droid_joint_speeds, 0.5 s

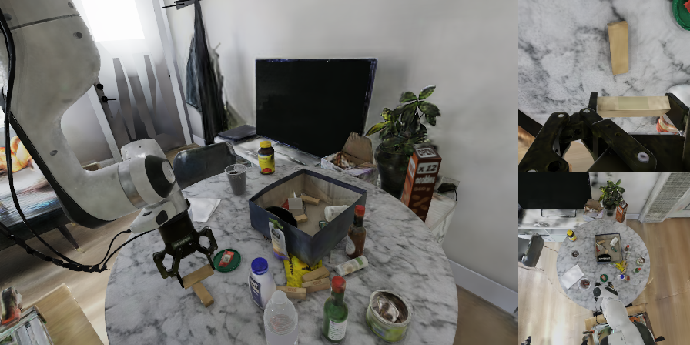R joints 16 13 -11 -154 -50 155 163, 354 -5 96, -5 -37 -93, 94 -33 8, 74. Camera 158 -406 587, 66 58 -47, 62 -78 -8

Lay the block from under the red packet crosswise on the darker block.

[0.19, 0.05, -0.17, -0.04, 0.13, 0.05, -0.22, 0.61]
